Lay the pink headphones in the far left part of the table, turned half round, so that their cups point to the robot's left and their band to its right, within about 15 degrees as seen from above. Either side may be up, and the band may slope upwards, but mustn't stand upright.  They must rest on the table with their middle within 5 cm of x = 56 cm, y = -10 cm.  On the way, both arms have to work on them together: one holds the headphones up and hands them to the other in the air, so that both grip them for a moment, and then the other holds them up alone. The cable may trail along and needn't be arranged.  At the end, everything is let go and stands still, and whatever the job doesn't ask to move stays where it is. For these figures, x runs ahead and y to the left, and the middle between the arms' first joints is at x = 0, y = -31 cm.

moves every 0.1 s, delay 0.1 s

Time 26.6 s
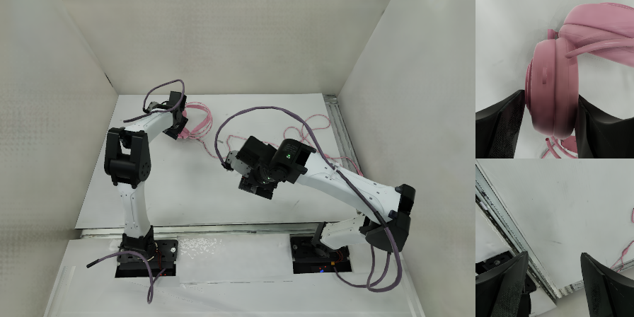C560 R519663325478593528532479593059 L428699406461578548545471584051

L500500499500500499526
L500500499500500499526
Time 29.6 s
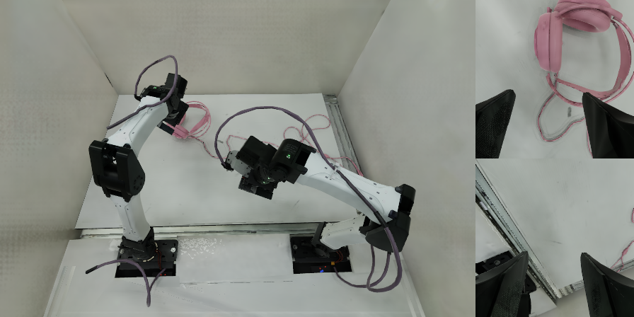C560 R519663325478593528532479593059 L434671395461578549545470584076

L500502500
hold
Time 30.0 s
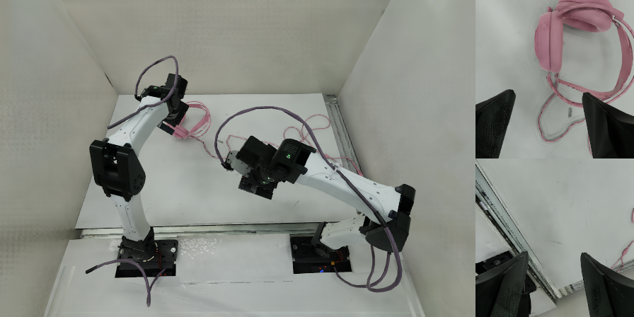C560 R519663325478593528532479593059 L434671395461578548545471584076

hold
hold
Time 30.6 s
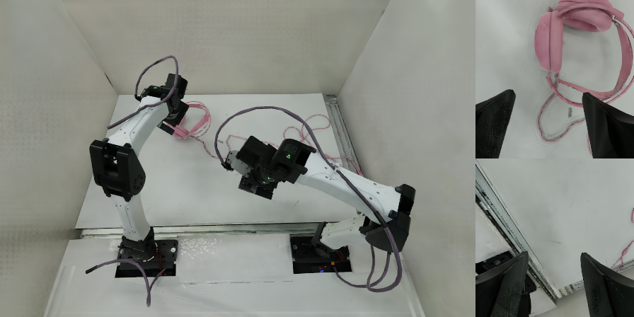C560 R519663325478593528532479593059 L434671395461578548545471584076

hold
hold
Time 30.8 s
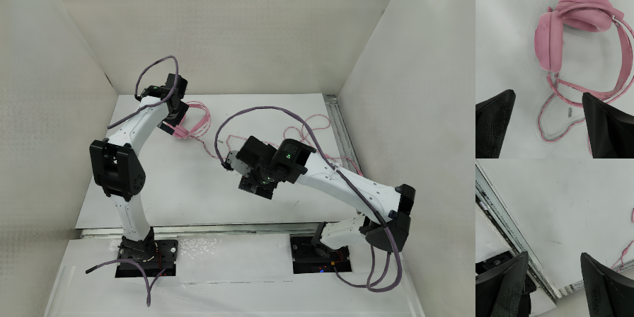C560 R519663325478593528532479593059 L434671395461578548545471584076

hold
hold
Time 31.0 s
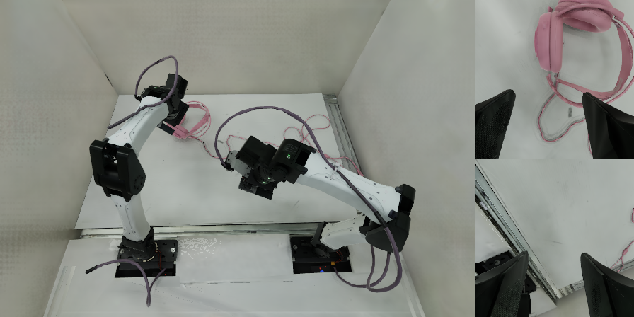C560 R519663325478593528532479593059 L434671395461578548545471584076

done
